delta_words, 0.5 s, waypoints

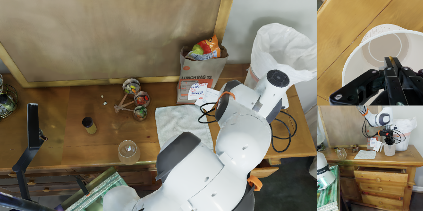R 377 1012 457, 5 100 8, -73 -2 68, 7. Camera 1871, 0 89 45, 100 0 0

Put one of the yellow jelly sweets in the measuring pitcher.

R right 2 down 15 away 2 tipnear 1 close 6
